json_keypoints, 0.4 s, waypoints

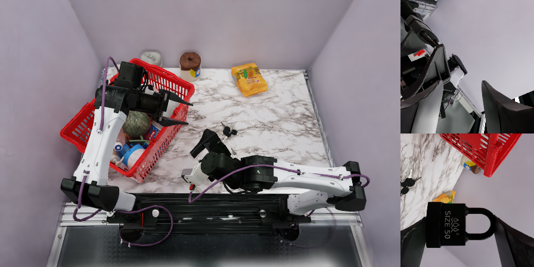R 184 6 285, 70 45 -55, 32 48 81, 88. L 238 89 380, 12 -86 -50, 76 -24 61, 53. Camera -151 56 973, 47 -2 -88, 0 -100 2
{"right": {"points": [99.2, -48.0, 350.5, 165.9, -19.7, 240.5, 201.1, 32.5, 328.7]}, "left": {"points": [223.5, 192.2, 439.2, 265.9, 80.4, 401.7, 210.8, 97.8, 357.7]}}

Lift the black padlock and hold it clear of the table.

{"right": {"points": [90.8, -71.3, 417.9, 185.5, -41.5, 342.5, 187.2, 3.9, 393.1]}, "left": {"points": [230.6, 181.3, 445.5, 250.9, 60.4, 420.0, 185.5, 76.1, 394.5]}}
